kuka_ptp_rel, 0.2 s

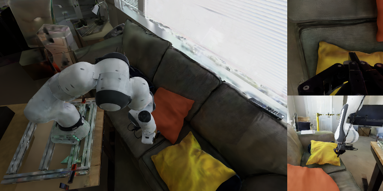R joints -17 52 18 -131 46 200 10, 476 -65 367, 20 -5 -98, 87 46 16, 0. Camera 363 -429 1353, 6 62 -78, 99 -10 0

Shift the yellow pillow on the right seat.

PTP_REL {A1 0.75, A2 -0.31, A3 -0.48, A4 0.25, A5 1.21, A6 -0.78, A7 -0.49}
